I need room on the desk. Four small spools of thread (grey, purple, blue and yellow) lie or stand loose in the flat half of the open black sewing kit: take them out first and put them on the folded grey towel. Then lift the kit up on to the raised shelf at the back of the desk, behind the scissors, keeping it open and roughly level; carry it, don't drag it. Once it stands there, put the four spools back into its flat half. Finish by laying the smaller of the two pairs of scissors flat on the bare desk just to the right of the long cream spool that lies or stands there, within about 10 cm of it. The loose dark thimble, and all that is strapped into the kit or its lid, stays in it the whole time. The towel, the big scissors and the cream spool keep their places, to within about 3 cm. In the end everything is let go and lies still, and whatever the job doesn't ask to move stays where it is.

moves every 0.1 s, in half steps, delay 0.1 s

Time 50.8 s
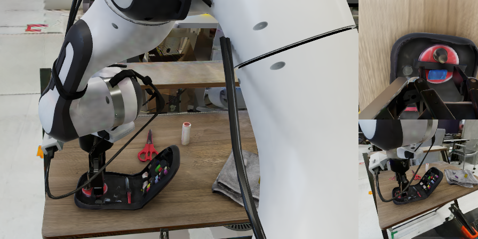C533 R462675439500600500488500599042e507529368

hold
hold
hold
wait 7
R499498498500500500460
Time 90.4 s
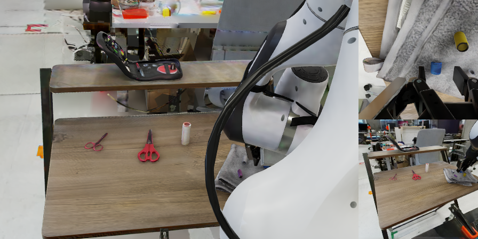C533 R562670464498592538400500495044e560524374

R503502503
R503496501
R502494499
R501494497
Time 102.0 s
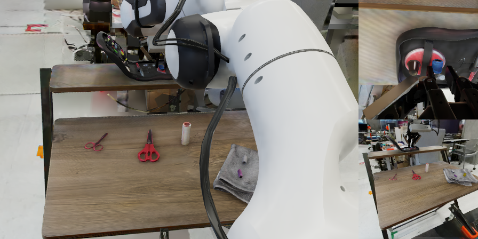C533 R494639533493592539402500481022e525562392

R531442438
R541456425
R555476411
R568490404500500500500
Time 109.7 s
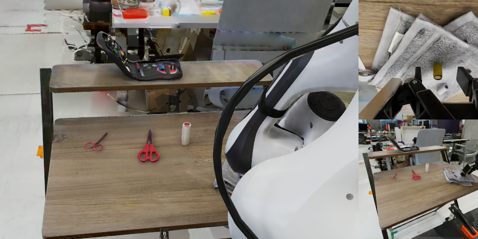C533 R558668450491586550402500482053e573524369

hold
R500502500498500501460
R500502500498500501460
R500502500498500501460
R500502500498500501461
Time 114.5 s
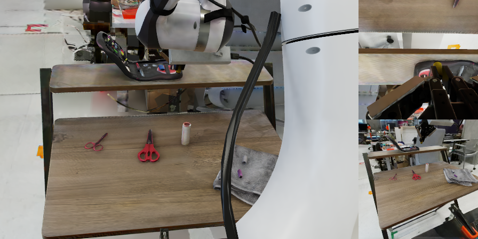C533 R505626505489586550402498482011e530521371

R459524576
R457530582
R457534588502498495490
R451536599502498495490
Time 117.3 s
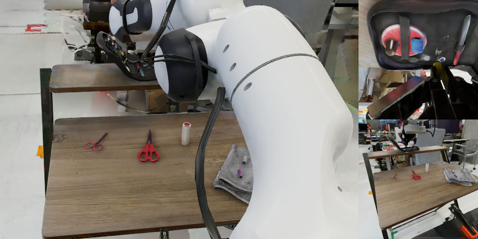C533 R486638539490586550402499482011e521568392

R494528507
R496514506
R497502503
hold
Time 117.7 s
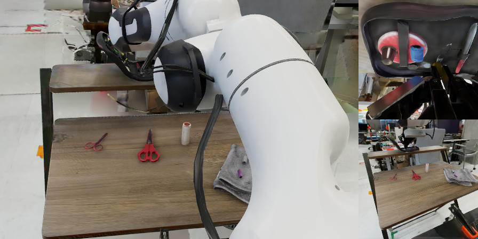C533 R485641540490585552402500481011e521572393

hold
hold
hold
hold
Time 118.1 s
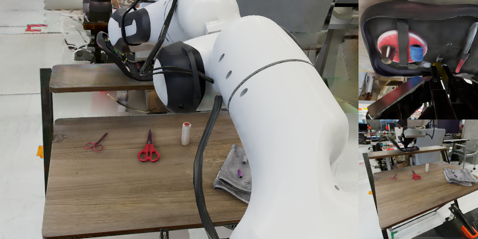C533 R485641540490585552402501481011e521572393

hold
R499500498498500501514
R501500497498500501514
R501500497498500501513
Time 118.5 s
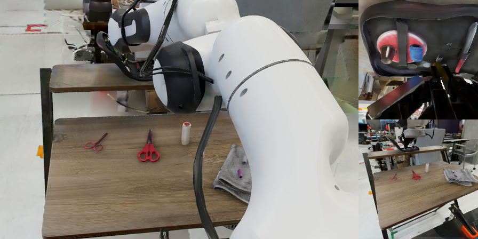C533 R485641540490585552402500481015e521572393

R501500497498500501505
hold
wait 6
R503480486
R505462474
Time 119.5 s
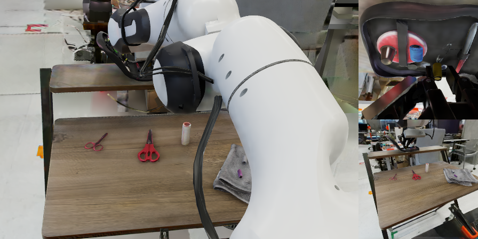C533 R485641540490585552402500481024e521571392

R510444460
R511432446
R518440431
R526450419
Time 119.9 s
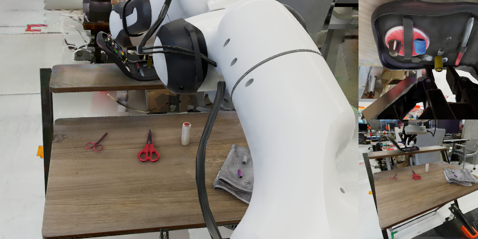C533 R487635538491585552402500482024e521561391

R540470407496498500500
R551484396
R541490413497498499500
R542494410
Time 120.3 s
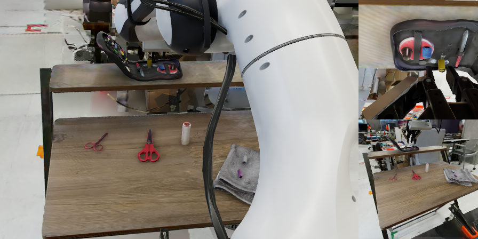C533 R492631529491585551401500484024e522545386

R545494407497498499500
R552494402
R540490422
R544492420500498500514
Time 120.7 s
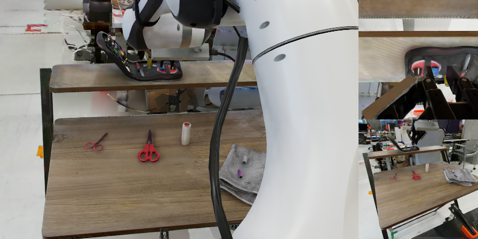C533 R500633517493587549401500486024e524534380

R547494419500498500514
R553500412500498500511
R541496430
R540498428500498500500
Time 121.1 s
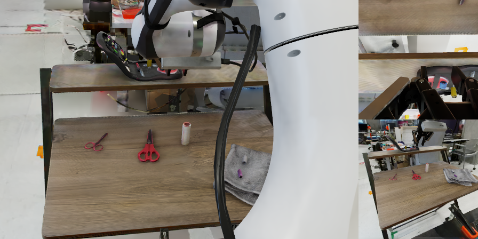C533 R506634508494587548401500487039e527527376

R539500424
R545506418501498502500
R534502435
R538502433
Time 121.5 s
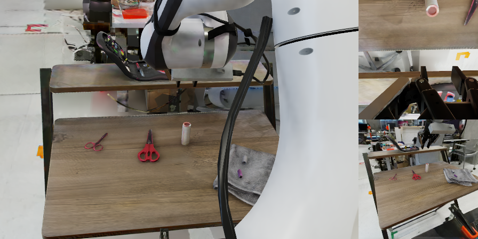C533 R512637499494588547401500489039e529522372

R540502433503498501500
R545506424
R535500441
R538500438502498499500
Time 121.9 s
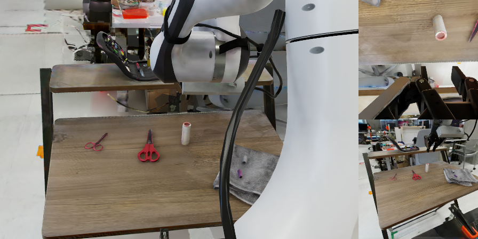C533 R518641489495589546401499490039e532519369

R539500435
R546504426502500499500
R535498443
R538500440
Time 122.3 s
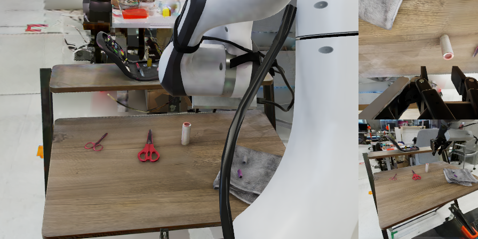C533 R524644480496589545400499491039e535516366

R540500437504498500500
R547504430504500500500
R539498446
R540498443504498499500
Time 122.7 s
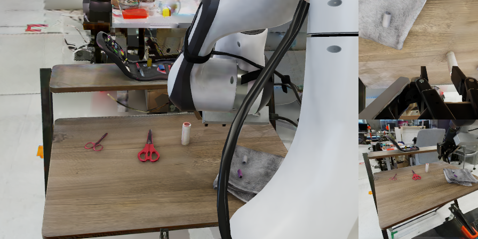C533 R530648470496590544400499493039e538514364

R541500441504498499500
R546504432502500499500
R540498448
R541498447
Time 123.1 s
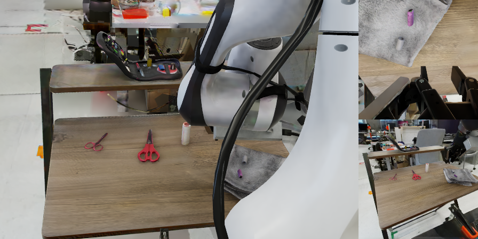C533 R536651461496590543400499494039e542512362

R543498444
R540498450506498498500
R542508453
R540514460503498497500
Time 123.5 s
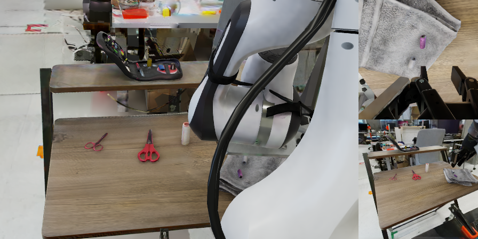C533 R542655452497591542400498496039e546511361

R528526483505496496500
R519538503506494498500
R507530517506494498500
R503536529506494498500
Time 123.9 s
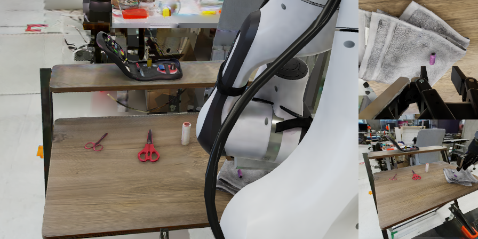C533 R546659447498591541400499497039e549512362

R501532540506494498500
R501530547507496497500
R501526547507496497500
R502524542507496497500
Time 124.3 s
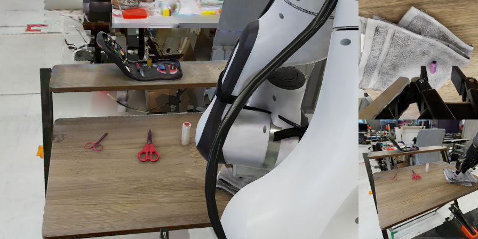C533 R545664447497591541400499497039e549515367

R503520540507496497500
R504518537507496497500
R503518535507496497500
R503518535507496497500
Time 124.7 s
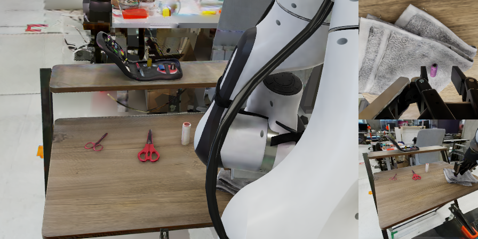C533 R545667449497591541400498497039e550518370

R504516533507496497500
R504510533507496497500
R505506530507496497500
R505500528507496495500
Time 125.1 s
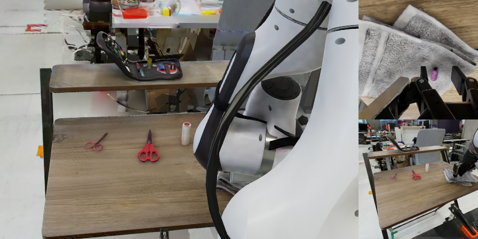C533 R545669450497591541400498497039e550520372

R505498528507496495500
R504498526507496495500
R504498526506496498500
R504500522506496498500
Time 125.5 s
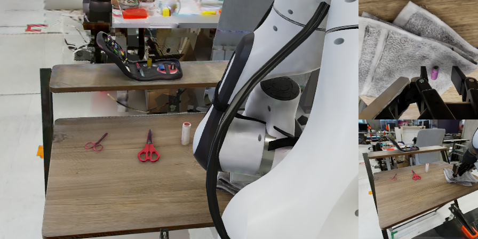C533 R545669451497591542400499496039e550521373

R506502515
R505502507
hold
hold
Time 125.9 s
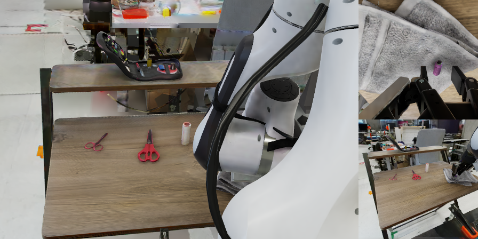C533 R545669454498590544400500495039e550522374

hold
hold
hold
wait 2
R497496499
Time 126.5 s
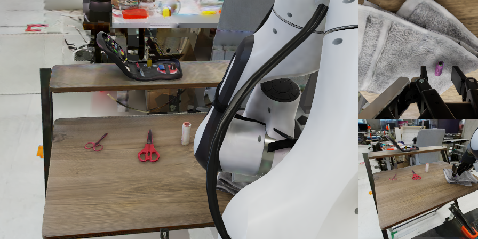C533 R546670454498590544400500495039e550522374

R496496500
R496496500
R497498499
hold
hold
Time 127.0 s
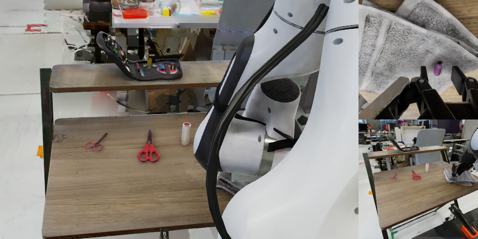C533 R545670454497590544400500494039e550522374

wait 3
R499502498
R499508498
R499508498498502501461
R499508498498502501461
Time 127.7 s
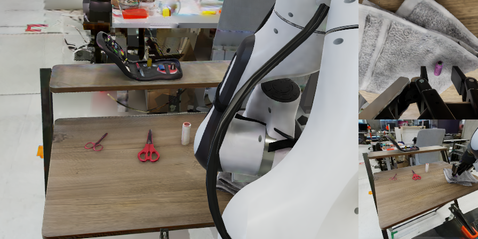C533 R545670454497590544400500494037e550522374

R499508498498502501465
R499508498498502501475
R499508498498502501484
R499508498498502501493
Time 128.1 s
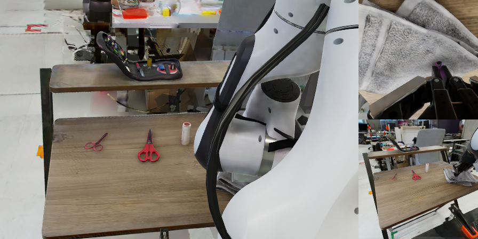C533 R545670454497590544400500494007e550522374

R499506498498502501493
R499506498500502500493
R499506498
hold
hold
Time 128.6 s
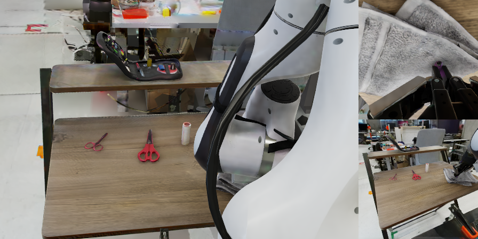C533 R545670453497590543400500494007e551522374

hold
R500476504
R500452504
R495428509
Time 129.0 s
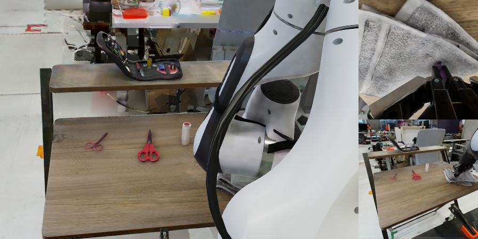C533 R545670453497590543400499495007e550522374

R491410510
R478408515497498499493
R469412519
R457424532496496500493
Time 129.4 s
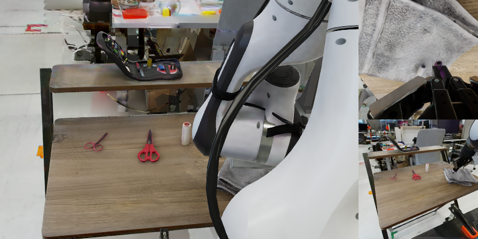C533 R544661457498589545400500495007e548518369

R449436546496494500493
R462456539496496500493
R462462545
R460464550496498500493
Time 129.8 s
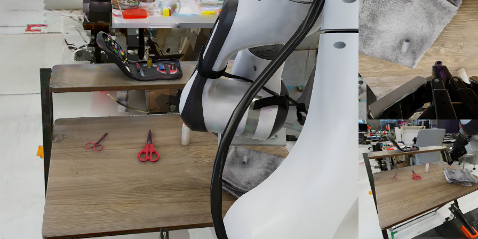C533 R537653464496589545400500493007e543514365

R453460561496496500493
R460466550
R459466555
R458470557497498499493
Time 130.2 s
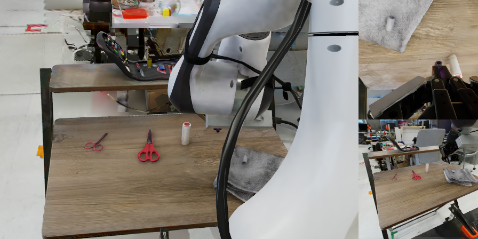C533 R530648471496589545400499491007e538514365

R454468568497496499493
R462478556
R460480561
R461480565497496497493
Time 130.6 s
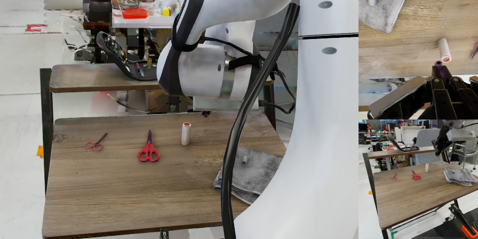C533 R522643479494589545400499490007e534515365

R453476572497496497493
R462480560497496497493
R460478563496496495493
R462478567496496495493
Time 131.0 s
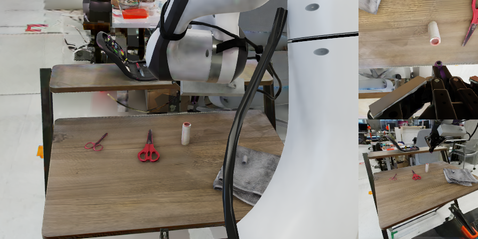C533 R515639487493589545401498489007e531517367

R457474575496496495493
R467480563496496495493
R466482567498496494493
R463482570498496494493
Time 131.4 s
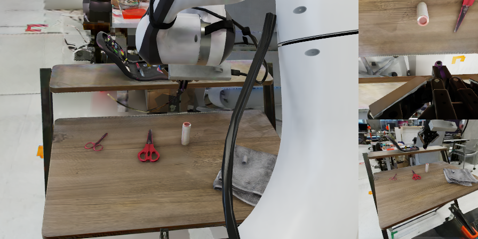C533 R508635496492589544401498487007e528520370

R458480579498496494493
R466484567498496494493
R466488572498496494493
R464494579498496494493
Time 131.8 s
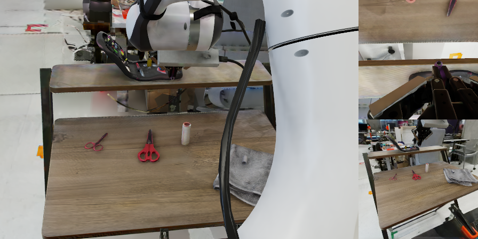C533 R501631504491589544401497486007e526525373

R459494587498496494493
R467496575498496494493
R467504580498496494493
R465510585498496494493
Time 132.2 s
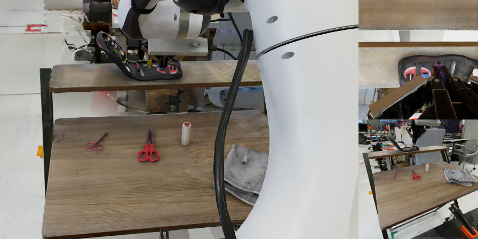C533 R495630513491590543401498484007e523531378

R463512590498496494493
R463520592500496494493
R467526591
R481524572
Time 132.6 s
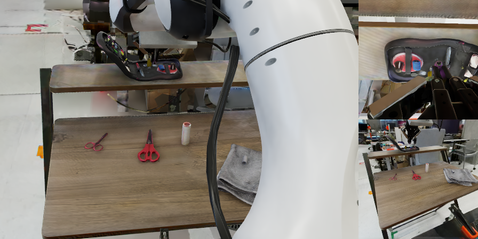C533 R488631523490590542402498482007e521542384

R489532560
R498534550
R504534542
R506528536
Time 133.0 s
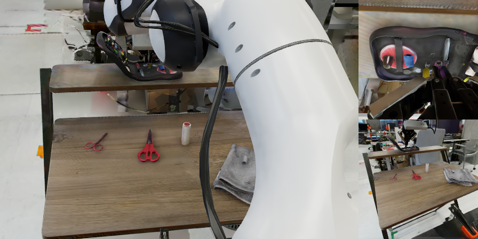C533 R484635529491590543402499481007e519554389

R508526527
R512520519
R513518512
R514518507
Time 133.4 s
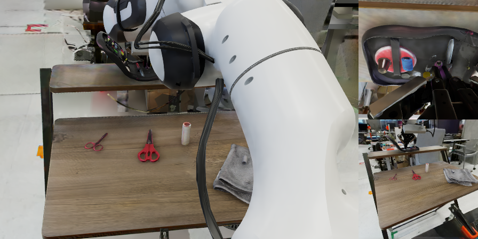C533 R483640532491590543402499481007e519561391

R514516507
R513518506
R514512507
R512508508
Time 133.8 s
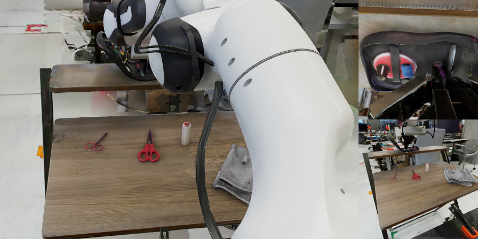C533 R484642532491590542402499481007e519563391

R512508508
R512506508
R512506508
R512506508
R514508507
R513508506
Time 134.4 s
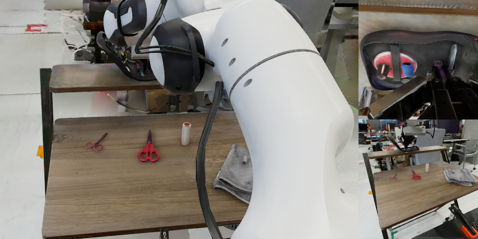C533 R484642532491590543402500481007e520563391

R510508503
R506508500
R505506496
R505506496
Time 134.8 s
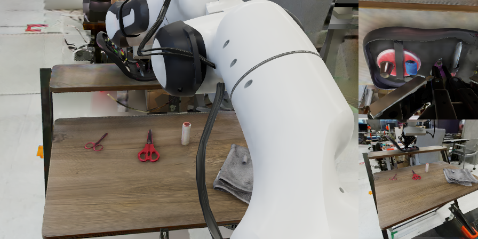C533 R485642533492590543402500481007e520565392

R505506496
R505506496
R504506494498500501515
R504506494498500501515
R502506495497498499514
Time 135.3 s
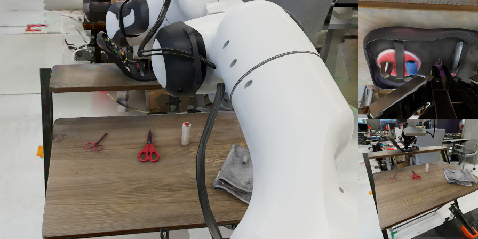C533 R485643533492590543402500482012e520565392

R499500496498498501505
R496496495
R496494495
R496494495
R497494497
R496494495
R496494495
R497494497
R499474486
